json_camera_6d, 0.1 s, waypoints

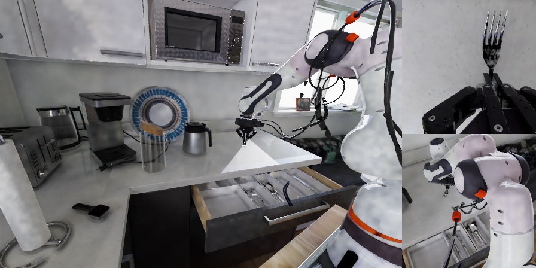R 288 49 1046, 2 91 41, -93 -14 35, 8. Camera 437, 4 -95 -32
{"arm": {"position": [0.288, 0.049, 1.046], "rotation": [-0.378, 0.383, -0.843, -0.926, -0.138, 0.352], "gripper": 0.008}}

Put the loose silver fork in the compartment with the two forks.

{"arm": {"position": [0.286, 0.044, 1.029], "rotation": [-0.357, 0.355, -0.864, -0.934, -0.139, 0.328], "gripper": 0.000}}
